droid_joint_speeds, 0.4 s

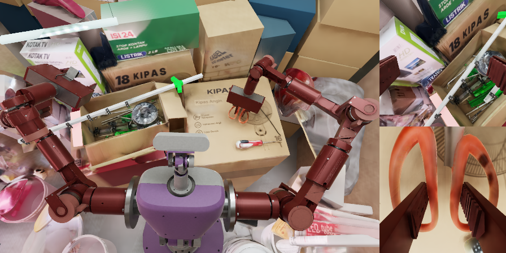R joints 53 62 -22 -82 118 88 74, 481 -279 111, 0 0 -100, -42 -91 0, 32. L joints -58 54 -46 -111 -89 127 -38, 380 376 453, 79 -1 -61, -33 -85 -40, 92. Camera -118 -23 1027, 48 0 -88, 3 -100 1

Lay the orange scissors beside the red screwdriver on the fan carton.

[0.30, 0.00, -0.33, -0.40, 0.22, -0.31, 1.89, 1.00, 0.00, 0.00, 0.00, 0.00, 0.00, 0.00, 0.00, 0.00]
